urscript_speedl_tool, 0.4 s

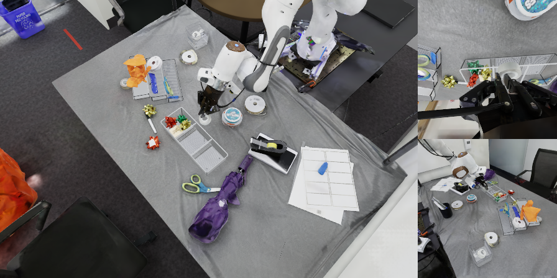R -29 1011 629, -37 89 -27, 57 -1 -82, 15. Camera 1129, 0 89 45, 100 0 0

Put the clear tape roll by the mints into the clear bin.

speedl(in_tool([0.049, -0.100, -0.036, 0.01, 0.06, -0.01]), a=5)
rq_move(254)
